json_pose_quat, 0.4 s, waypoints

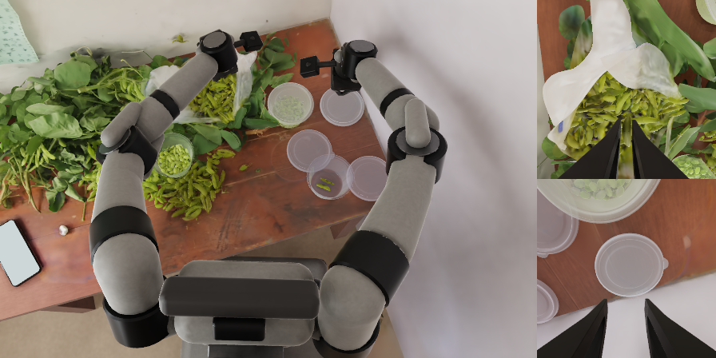R 547 -204 123, 1 -1 -100, 100 -1 1, 33. L 573 94 127, 9 -6 -99, -90 -43 -5, 10. Camera -27 -28 1186, 29 0 -96, 3 -100 1
{"right": {"position": [0.547, -0.204, 0.123], "rotation": [0.006, 0.709, 0.705, 0.001], "gripper": 0.033}, "left": {"position": [0.573, 0.094, 0.127], "rotation": [0.001, 0.845, -0.532, 0.052], "gripper": 0.010}}

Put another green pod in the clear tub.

{"right": {"position": [0.547, -0.204, 0.124], "gripper": 0.034}, "left": {"position": [0.466, -0.008, 0.177], "rotation": [0.007, 0.732, -0.680, 0.028], "gripper": 0.009}}
